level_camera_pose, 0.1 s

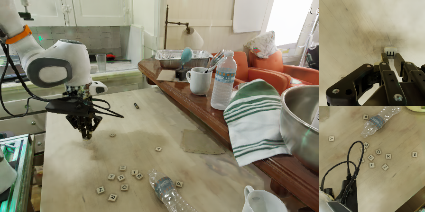R -264 442 594, 0 100 0, -99 0 17, 17. Camera 474, 1 46 89, 100 -3 0
R434611399500600500401500517017

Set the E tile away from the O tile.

R446607393501600500401501488000
